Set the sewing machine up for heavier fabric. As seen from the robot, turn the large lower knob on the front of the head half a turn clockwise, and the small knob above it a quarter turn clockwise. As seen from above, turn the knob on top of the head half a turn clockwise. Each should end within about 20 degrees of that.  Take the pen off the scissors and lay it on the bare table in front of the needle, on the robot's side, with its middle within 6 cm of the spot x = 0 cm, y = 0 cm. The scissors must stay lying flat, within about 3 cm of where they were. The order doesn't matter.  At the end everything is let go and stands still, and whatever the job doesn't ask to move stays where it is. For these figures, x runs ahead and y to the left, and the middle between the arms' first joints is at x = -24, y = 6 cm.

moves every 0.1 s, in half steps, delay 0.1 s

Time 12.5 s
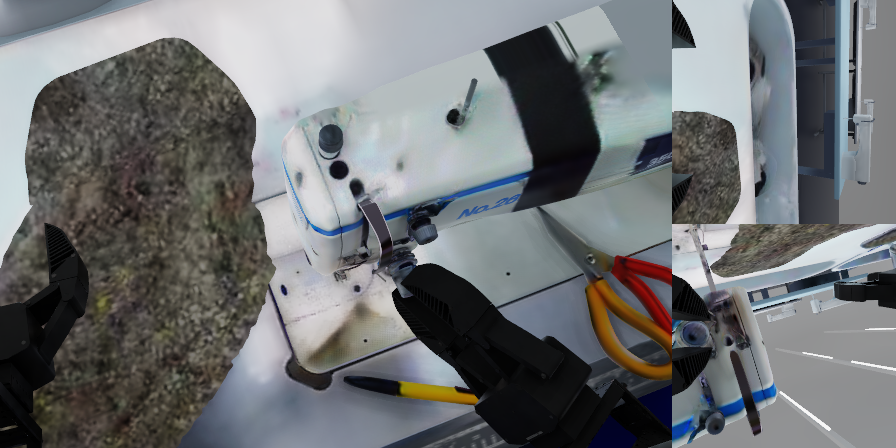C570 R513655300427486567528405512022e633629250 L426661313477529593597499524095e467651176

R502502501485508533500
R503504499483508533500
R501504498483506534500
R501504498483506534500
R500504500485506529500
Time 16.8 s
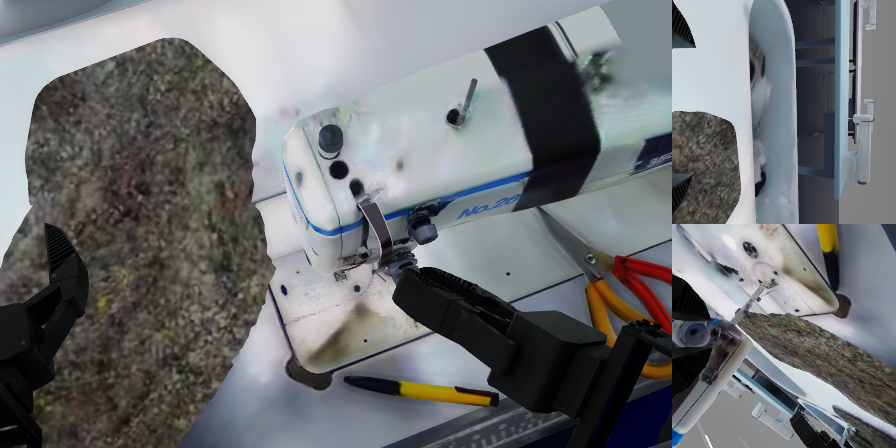C570 R513656300429541557438426476022e640615263 L426661313477529593597499524095e467651176

R500500500500500500495
R500500500498502506505
R500500500496502511500
R500500500494502519500
R500500500493504523500
R500502500492506531500
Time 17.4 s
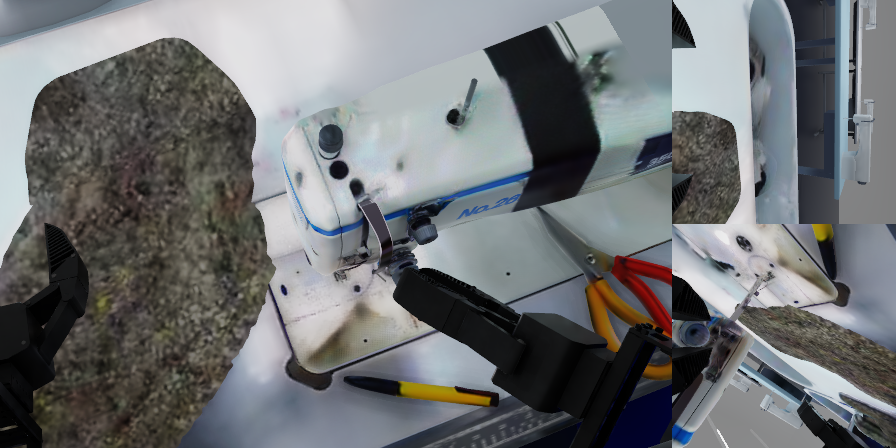C570 R513656300426536557445419479022e640616262 L426661313477529593597499524095e467651176

R500502500489506536500
R502502501489506536500
R502502501489508536500
R502502501488508538500
R502502501487508536500
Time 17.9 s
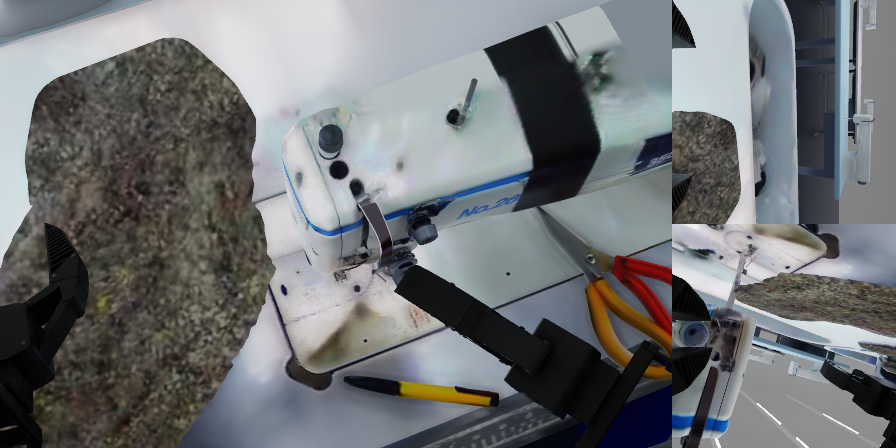C570 R513656300420515559475404490022e639619256 L426661313477529593597499524095e467651176

R500502500487508536500
R500502500487508536500
R500502500487506536500
R502502501485506535500
R502502501485508535500
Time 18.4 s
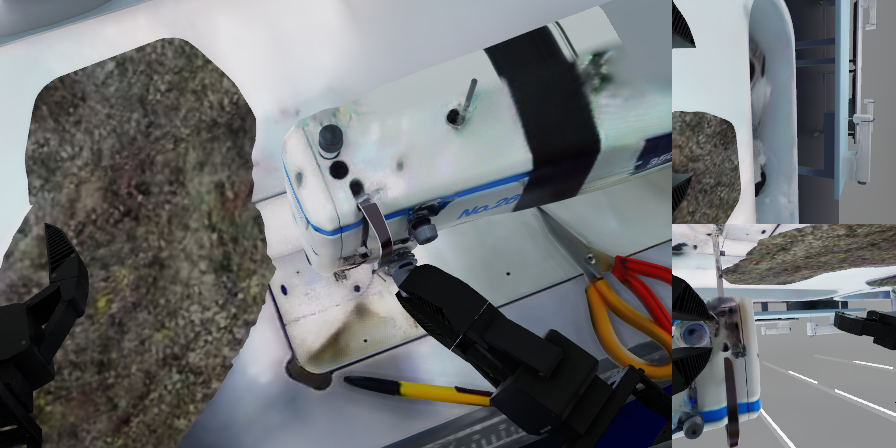C570 R513655300423496563508400503022e636625250 L426661313477529593597499524095e467651176

R500502500485508535500
R500502500485506535500
R500502500483506534500
R500502500483506534500e478524470
R500504500483506534500
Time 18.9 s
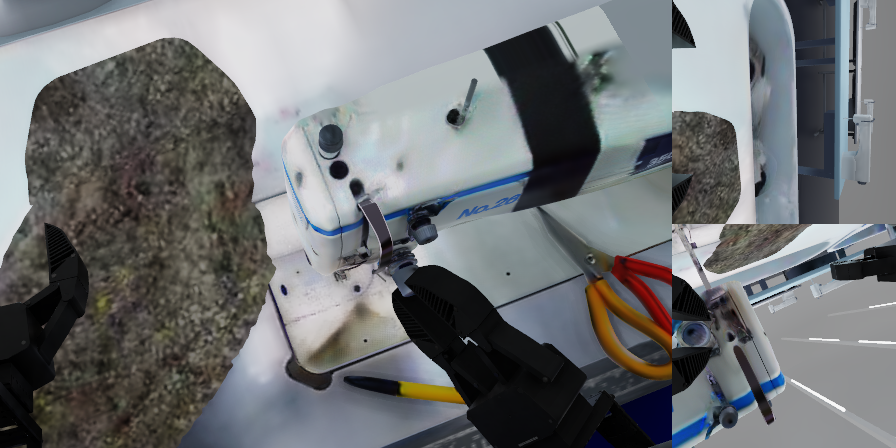C570 R513655300431481570541410516022e631631245 L426661313477529593597499524095e467651176

R502504501483506534500
R500504500481506534500
R500504500483506528500
R500504500486504525500
R500504500493502515500
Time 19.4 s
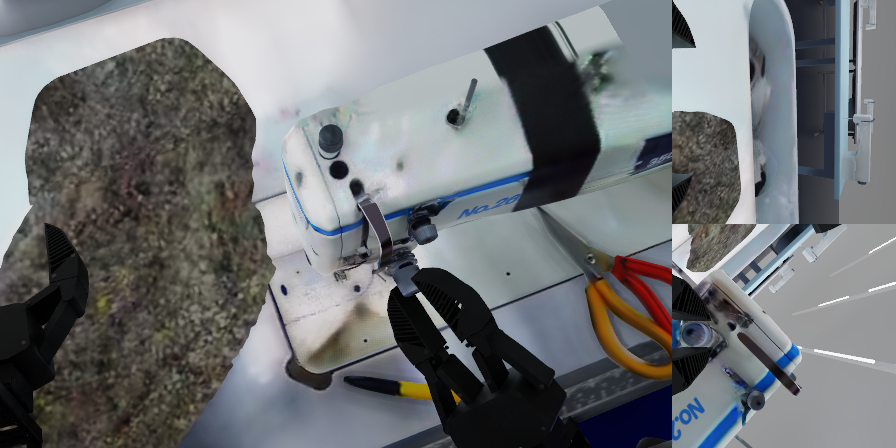C570 R513655300442473577566430526022e626636240 L426661313477529593597499524095e467651176

hold
hold
hold
hold
R500504500498500499521
R500502500498500499521
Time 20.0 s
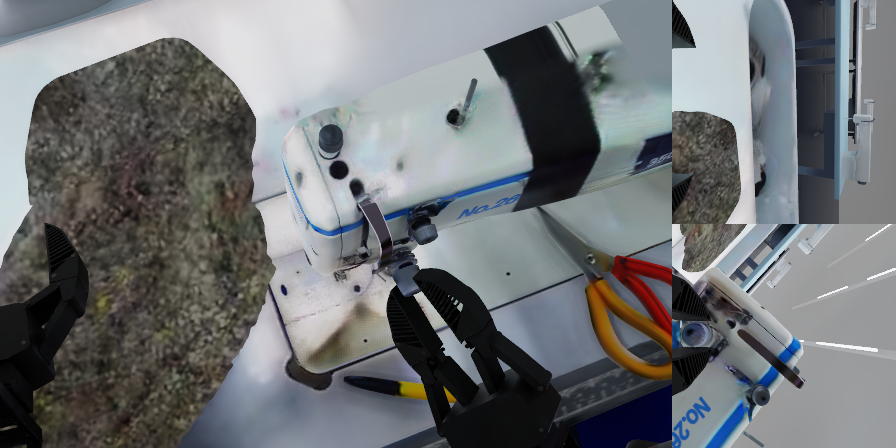C570 R513656300443472577569433527023e625637239 L426661313477529593597499524095e467651176

R500500500500500500517
R501498498500500500508
R514494488507496485500
R527490475513494471500
R525484481515494465500
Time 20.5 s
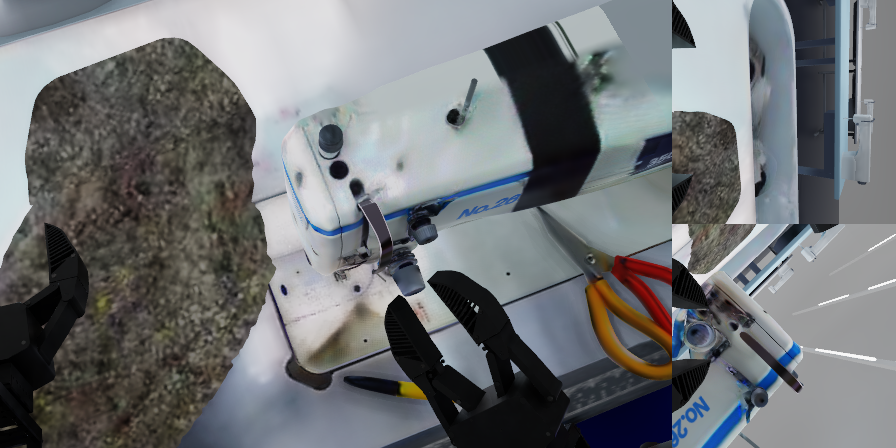C570 R515656298440474576563427526042e627635240 L426661313477529593597499524095e467651176

R516478488515492467500
R509472499515492467500
R506472502515494467500
R505468504517494467500
R503470505515494467500
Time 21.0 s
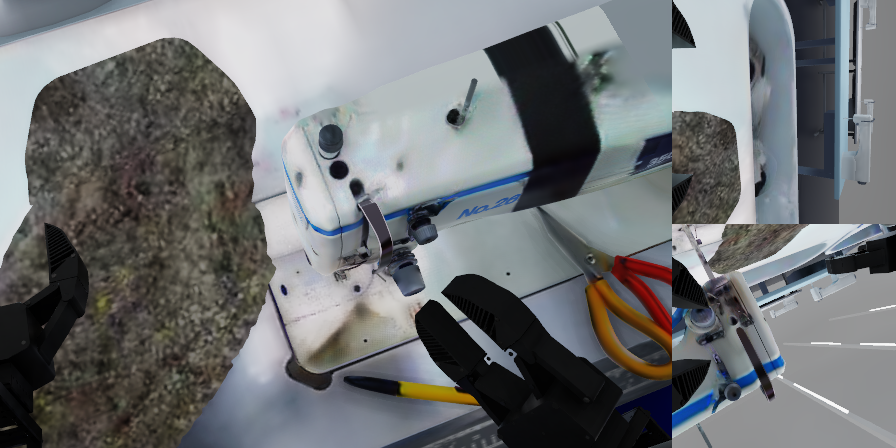C570 R518651296428486568534408517042e638624245 L426661313477529593597499524095e467651176

R503470505515494467496
R501470503514492469500
R501472503515492467495
R501470504515492467500
R501470504514492469500
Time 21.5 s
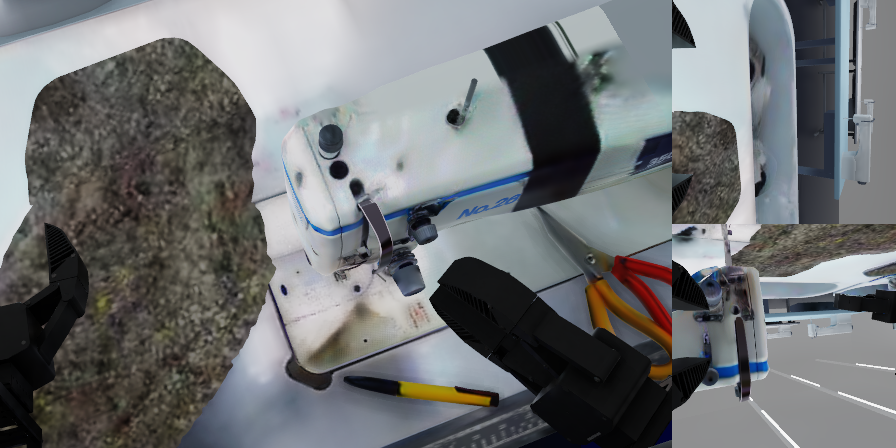C570 R518645297422502562502400505039e643614252 L426661313477529593597499524095e467651176

R500468506517494467500e512464523
R500468506517494467500e510466522
R500466506515494467500
R496464505515492467495
R491458503516492469495
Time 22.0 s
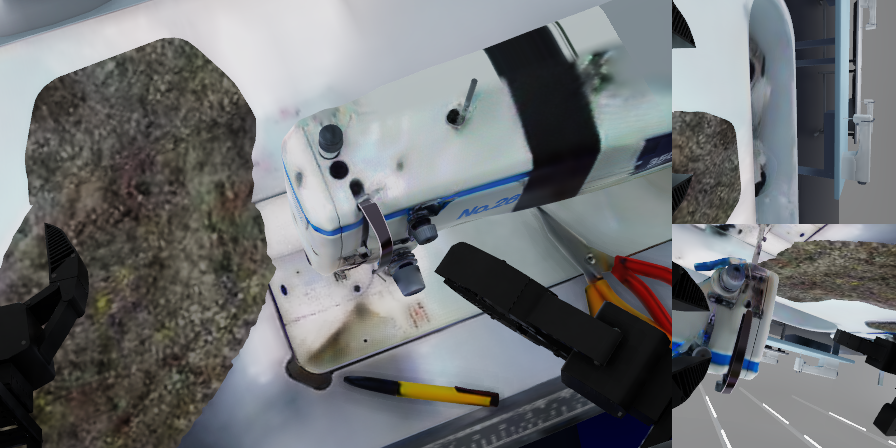C570 R519638298422520559470405491037e645605259 L426661313477529593597499524095e467651176

R493470502512494483500
R496484501
R498496499
R499496502
R499496502
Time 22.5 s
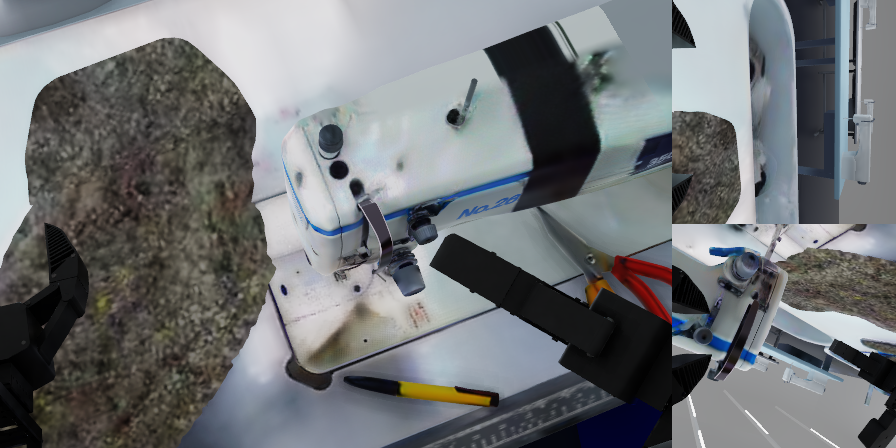C570 R518634298422525557460410485033e646602263 L426661313477529593597499524095e467651176

R499496502
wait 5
R492502506
R484502510
R489504509
R491504508
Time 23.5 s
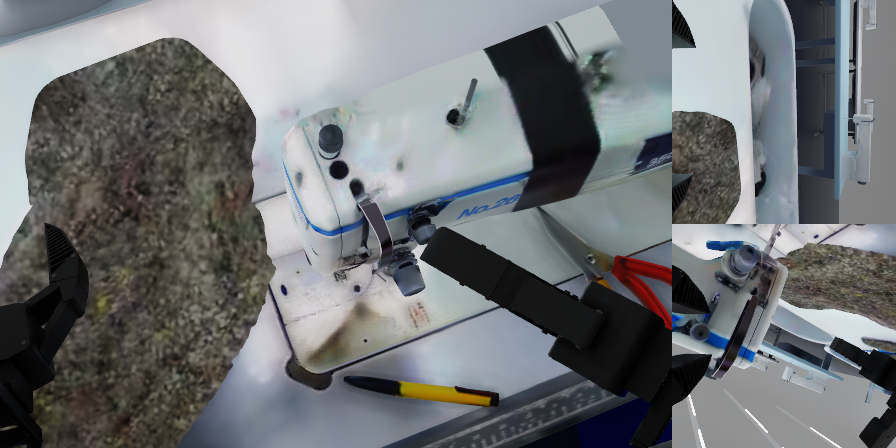C570 R516634300422524557460409484033e645604263 L426661313477529593597499524095e467651176

R489506507
R489504509
R491504508
R497502503500502500479
R500502500498502499479
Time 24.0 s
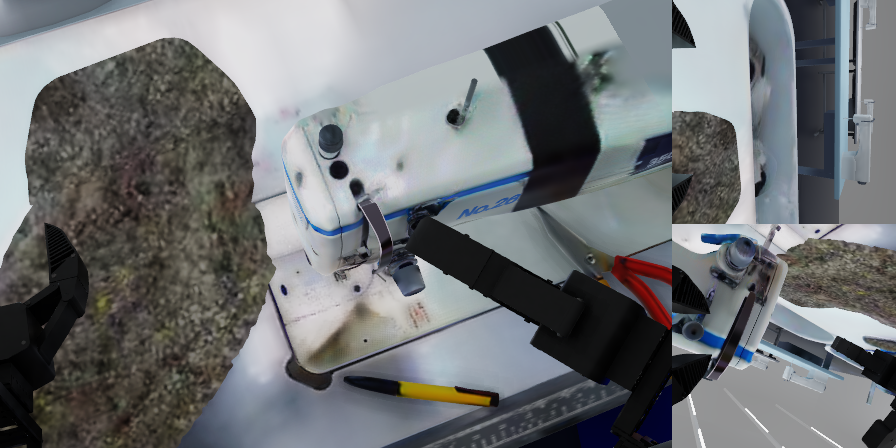C570 R513634302422524558461409484031e644608262 L426661313477529593597499524095e467651176

R501504498498500499483
R499502497500498500493
R499500497500498500494
R499500497500500500494
R499500497500500500494
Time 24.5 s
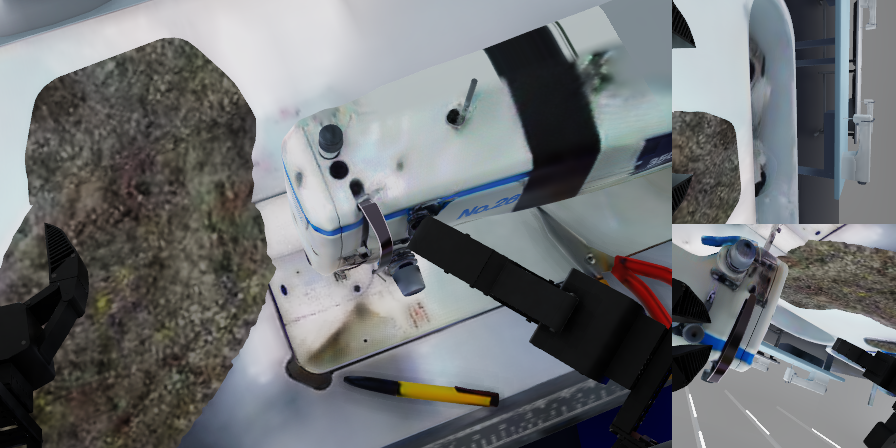C570 R514635302422525558460410485018e644608261 L426661313477529593597499524095e467651176

R498500499498500506504
R498500499497500510500
R499500497496500513500
R499500497494500519500
R498500499490500524500
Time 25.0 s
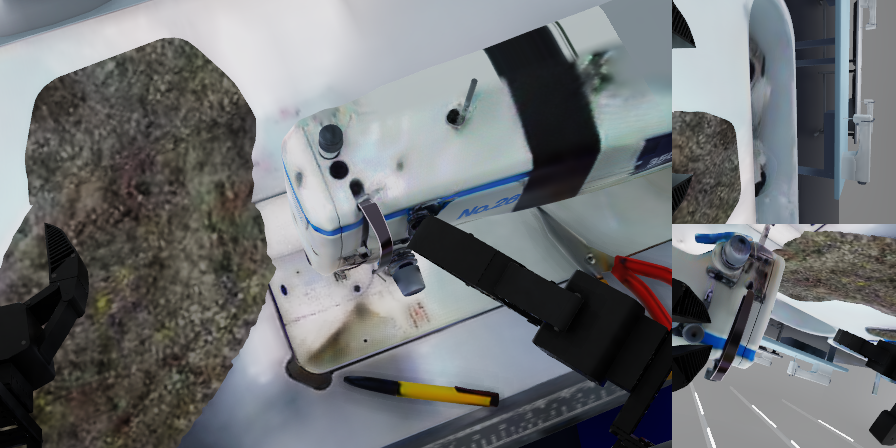C570 R514635302421520558468406488018e644609260 L426661313477529593597499524095e467651176

R498500499490500526500
R499500497489500530500
R499498497487500534500
R500498500487500536500
R500498500487502536500
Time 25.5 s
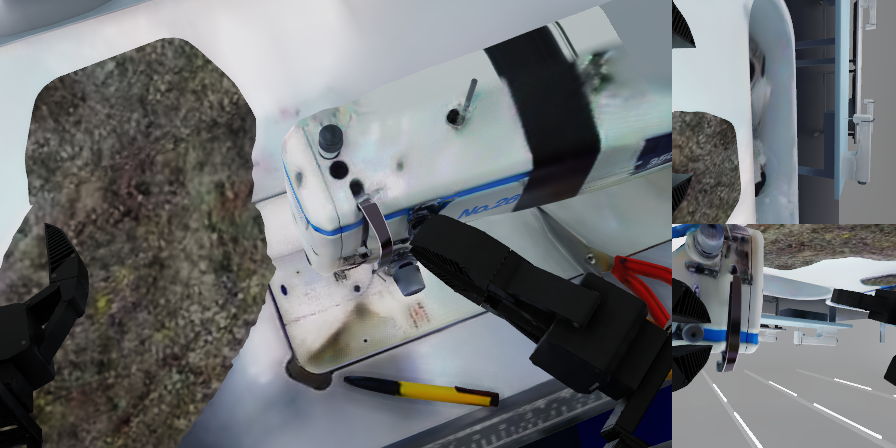C570 R513635302418503557495400499018e643611258 L426661313477529593597499524095e467651176

R498498499487502534500e492526472
R499498497487500536500
R501498498487500536500
R500498500487502534500
R498498499487502536500
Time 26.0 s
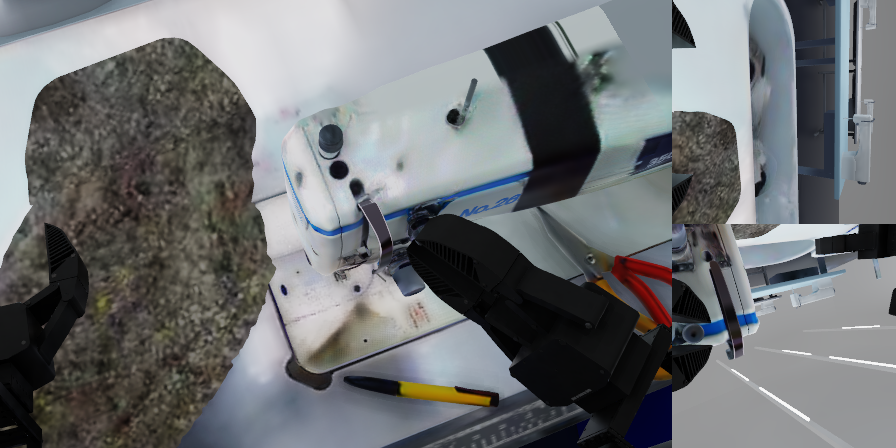C570 R514634302421484559528405512018e641617253 L426661313477529593597499524095e467651176

R499498497487500536500
R501498498487500536500
R500498500487500536500
R498498499487502536500
R499498497487502536500
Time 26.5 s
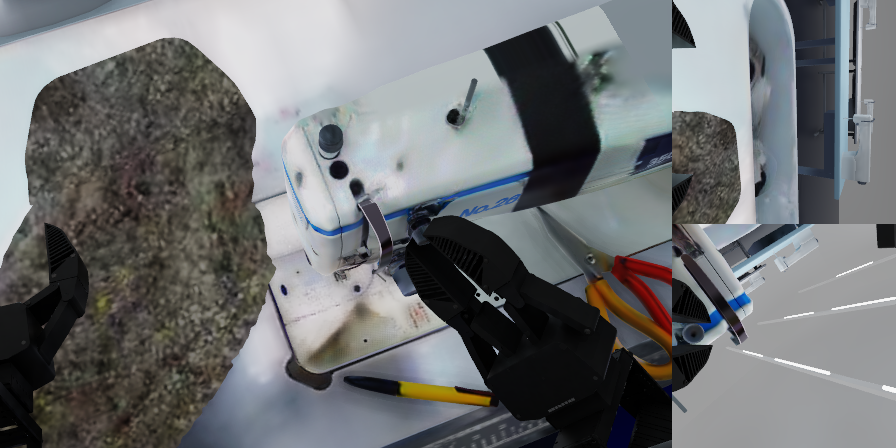C570 R514634302430468563557421523018e636625248 L426661313477529593597499524095e467651176

R501498498487500536500
R500498500487500536500
R500498500487500534500e467534479
R501498498488500532500e467532479
R500498500490500526500
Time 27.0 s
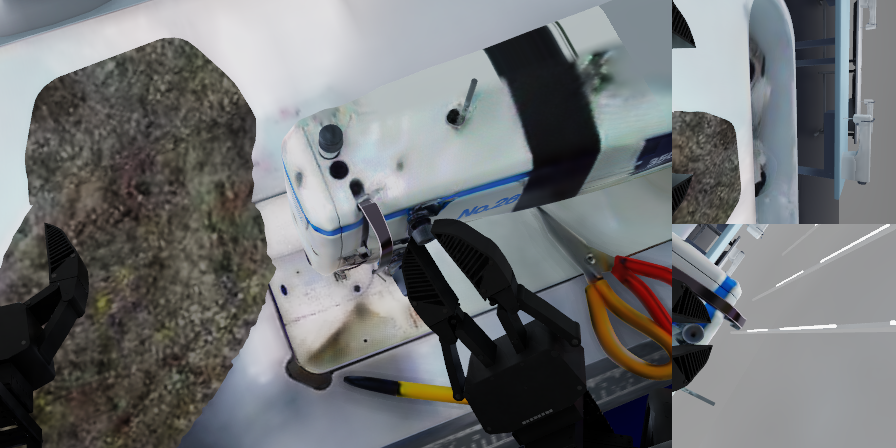C570 R514634302443456569578446531018e628634244 L426661313477529593597499524095e467651176

R500498500492500520500
R499498497496500511514
R499498497501500504512
R500502500500500500510
R500504500
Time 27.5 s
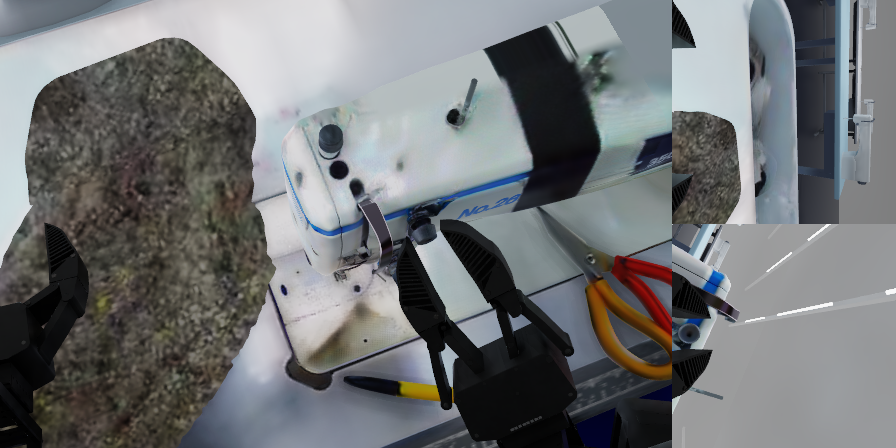C570 R514633301448452571585458533027e625637242 L426661313477529593597499524095e467651176

hold
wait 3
R508502494497494495500
R515500486496488492500
R527492479492472487500
R533486475485460481500
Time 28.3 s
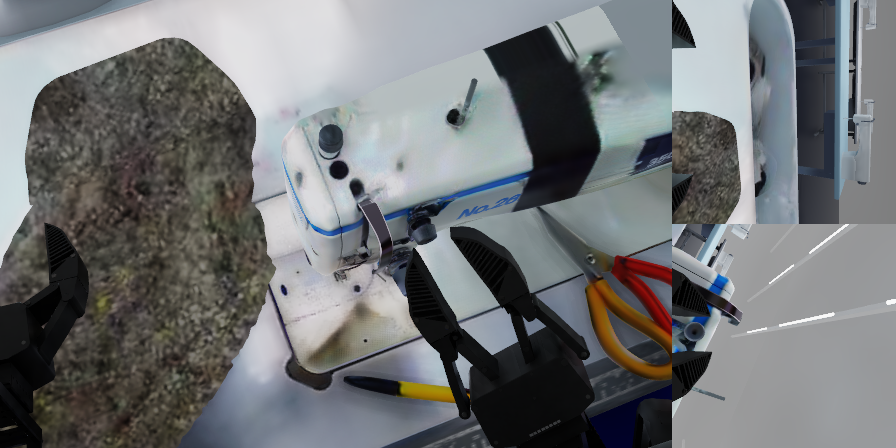C570 R516634299441457568580455541029e630631246 L426661313477529593597499524095e467651176

R530472484484452476500
R519462493482446476500
R515456498482444476505
R515458498483444474505
R515460500486442472505
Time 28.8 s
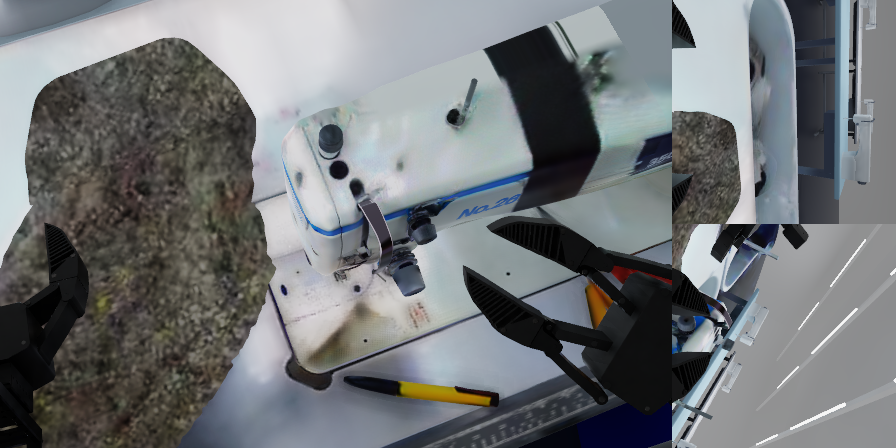C570 R522628297409484538541454578031e644593270 L426661313477529593597499524095e467651176

R514462502486444472500
R510466507490446472500
R506468508494444471500
R500470513499444468500e395382561
R494474513504444466500e371388562
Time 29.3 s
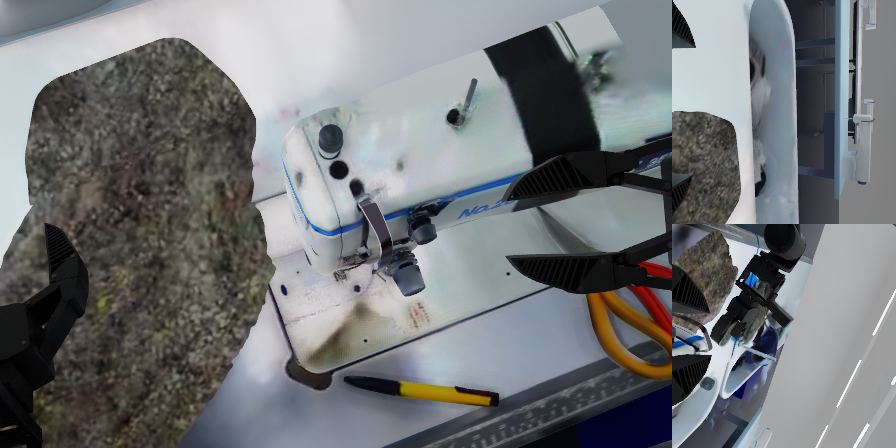C570 R525618297401511488484461591034e630555288 L426661313477529593597499524095e467651176

R484480512509444465500
R479482514515446467500
R472486516521446467500
R467488519525448468500
R462490522529450469500e411472502
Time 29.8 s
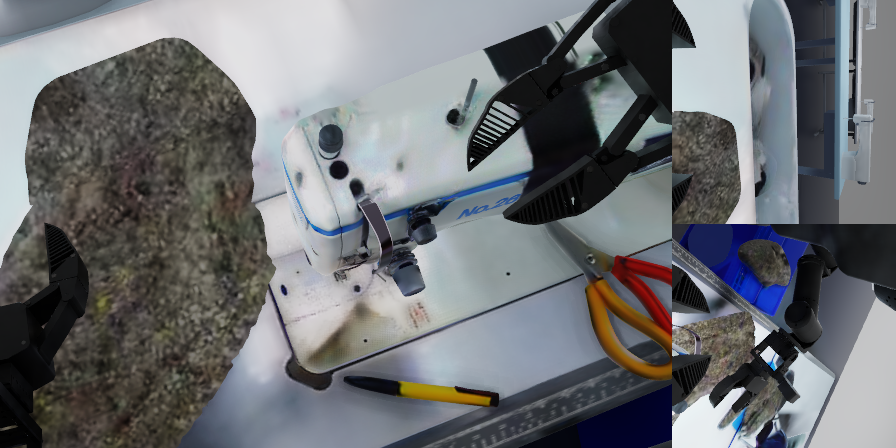C570 R520613301427544447432466566034e595533299 L426661313477529593597499524095e467651176

R459492523532450472500e435484499
R452484525533450475500
R450488524533450475500
R450490524533450475500e434508504
R452490527534450473500e443518509
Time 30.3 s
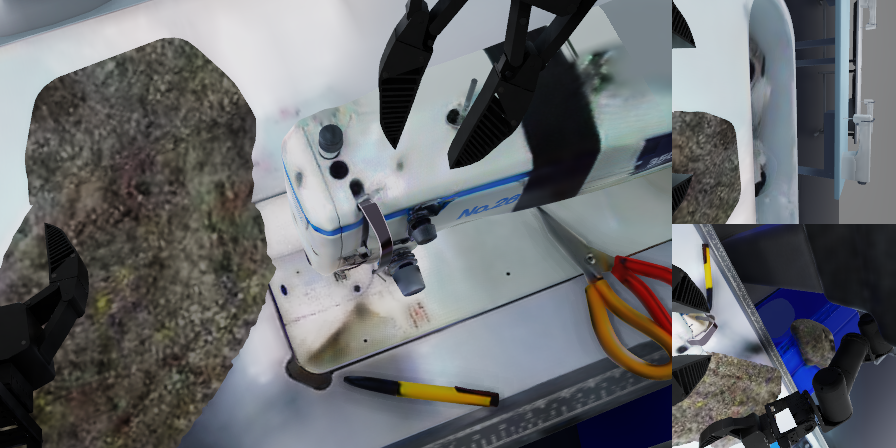C570 R511611307471575440404478519034e572529299 L426661313477529593597499524095e467651176

R449488524534448479500
R450494520533448483500
R462506520529444488500e441542515
R469514520527442494500e455550522
R471522512521442507500
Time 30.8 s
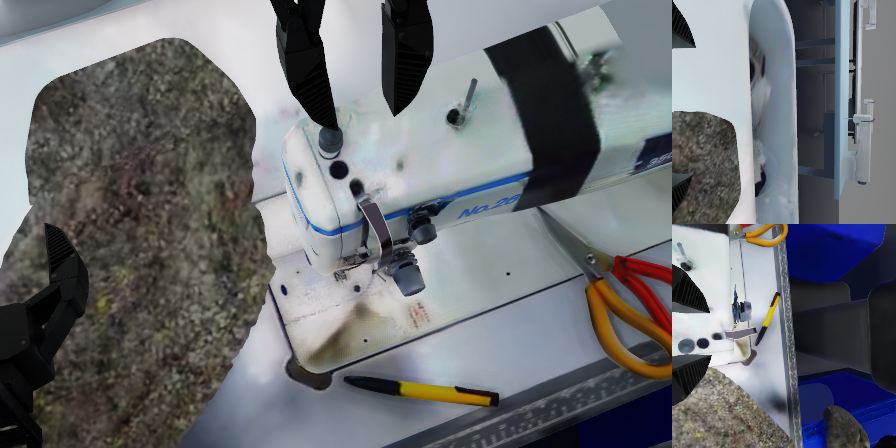C570 R502611313512592462406498467034e556536301 L426661313477529593597499524095e467651176

R477528507520438510500
R486526506514452509500
R487518502508466507500e502536521
R493508502503482505500e514526521
R492500491496496505500
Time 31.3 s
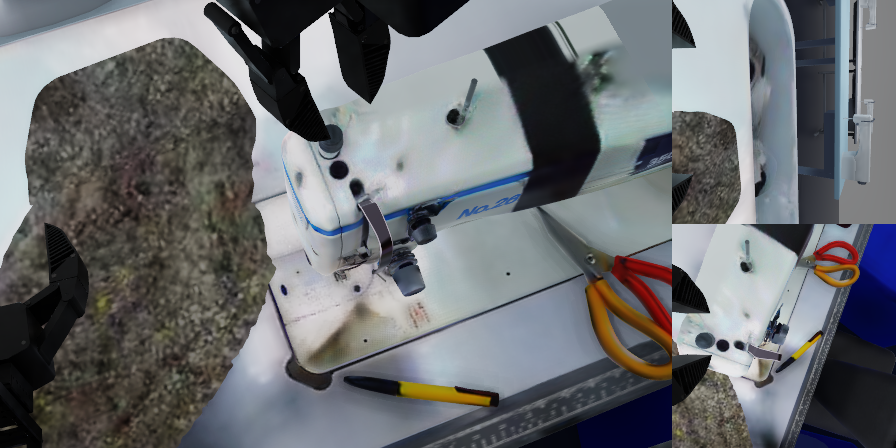C570 R499618316519596482428502431034e549544304 L426661313477529593597499524095e467651176

R497498497
hold
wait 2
R500514500
R500528500
R501530496
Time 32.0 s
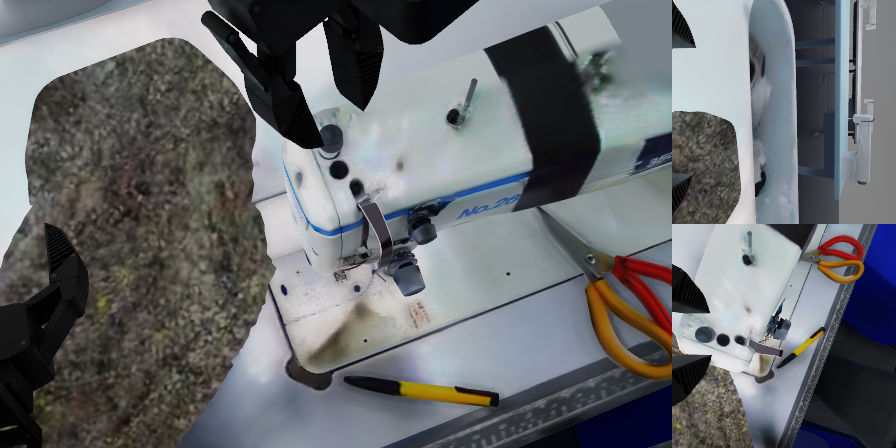C570 R498619316518597482428500430034e550546305 L426661313477529593597499524095e467651176

R501524496e521530521
R501516498e524532524
R497514491
R498514493
R501514498
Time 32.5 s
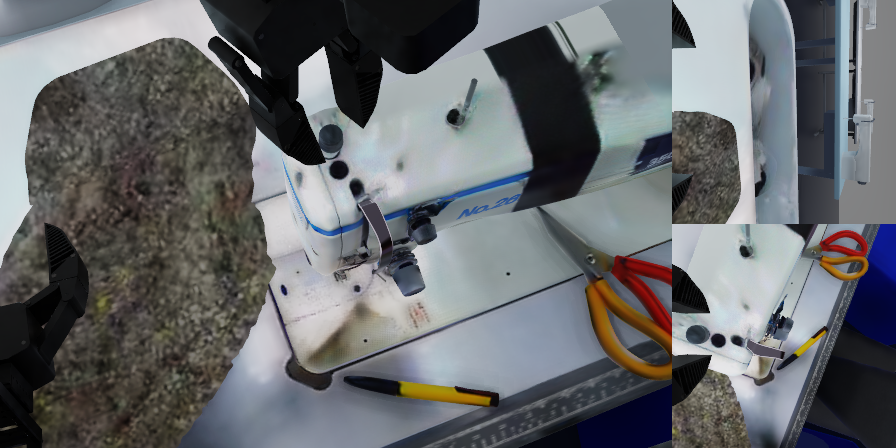C570 R498624315518597482428500430034e553551309 L426661313477529593597499524095e467651176

R501512498e511522512
R501506498500500500478e511520512
R499504496497498501478
R499500497500498500483
R500502500500500500493
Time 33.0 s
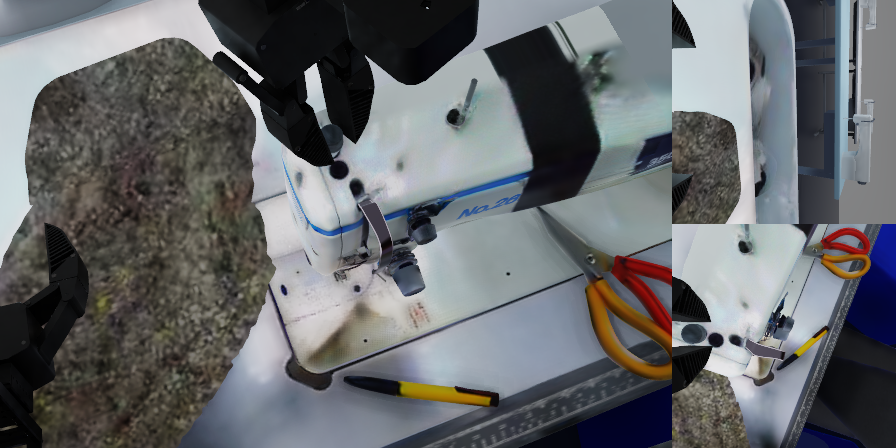C570 R498626315518597481428500430018e555554310 L426661313477529593597499524095e467651176

hold
R500500500500500500495
R500500500500500500495
R500500500500518500506
R500500500500534500500
R501500498500540500500
R501500498500540500500
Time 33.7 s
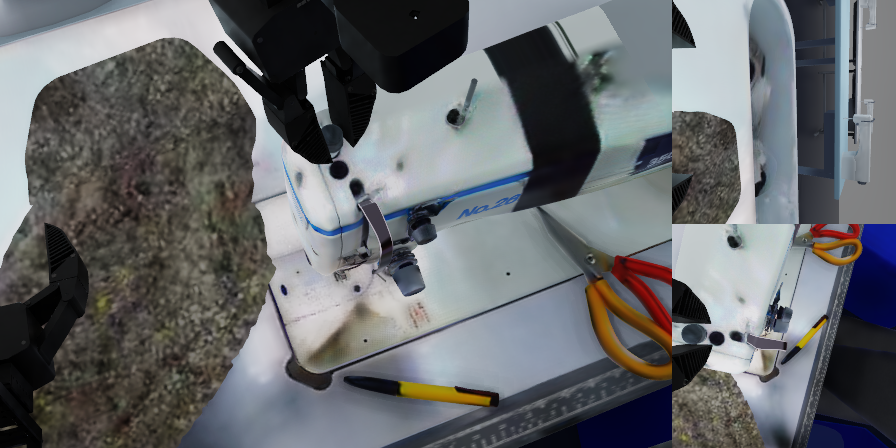C570 R498626315515597479418500442017e559552311 L426661313477529593597499524095e467651176

R501500498500540500500e544484501
R501500498500540500500e544486501
R501500498500540500500
R501500498500540500500
R501500498500540500500
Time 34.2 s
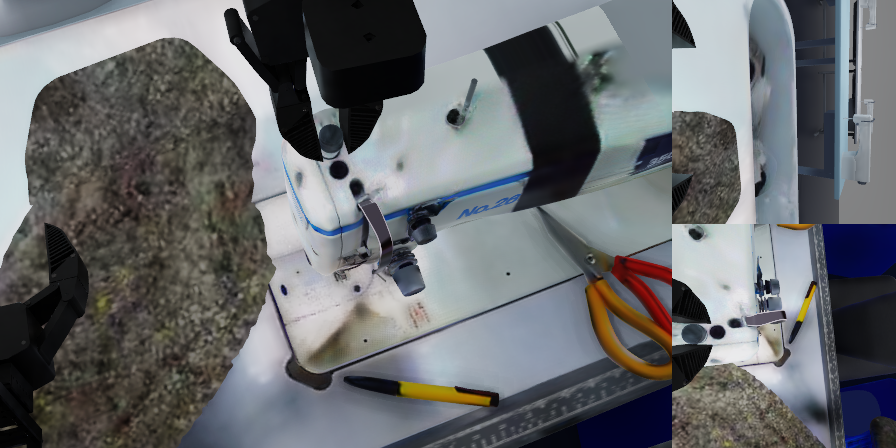C570 R498626315507597475403501477017e569546310 L426661313477529593597499524095e467651176

R501500498499540502500
R501500498499540502500
R501500498498540499500
R501500498500538500500
R501500498500538500500
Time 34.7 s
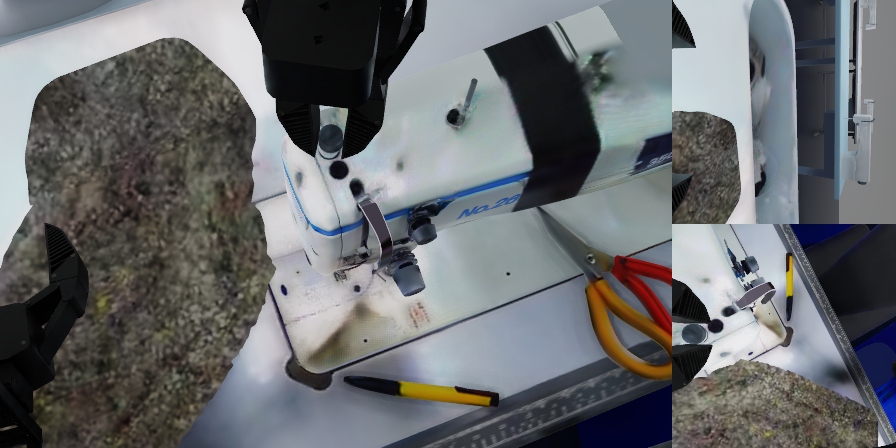C570 R498626315497597474401500514017e576539307 L426661313477529593597499524095e467651176

R501500498500540500500
R501500498500540500500
R501500498500538500500
R501500498500538500500
R501500498500540500500
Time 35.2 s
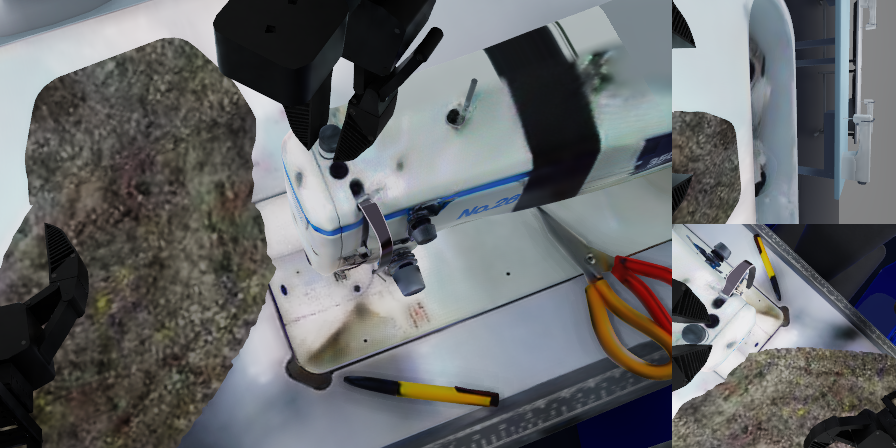C570 R498626315488597477413501549017e580534303 L426661313477529593597499524095e467651176

R501500498500540500500e513490492
R501500498500538500500e511492493
R501500498500538500500
R501500498502538501500
R501500498502538501500
